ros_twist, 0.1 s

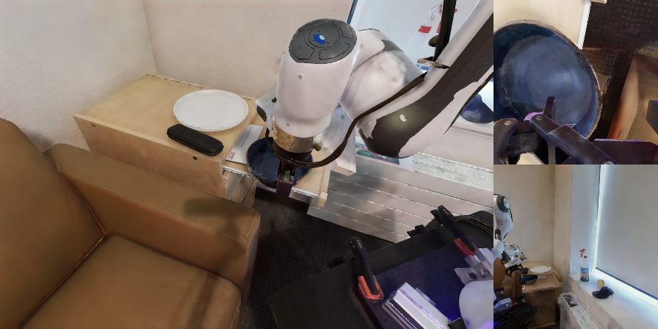R 392 184 66, 25 -16 -95, -82 50 -30, 85. Camera 62 418 470, 66 -27 -70, -33 -94 6

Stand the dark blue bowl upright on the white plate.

twist: {linear: {x: 0.000, y: 0.000, z: 0.000}, angular: {x: 0.00, y: 0.00, z: 0.00}}
gripper: {position: 0.085}
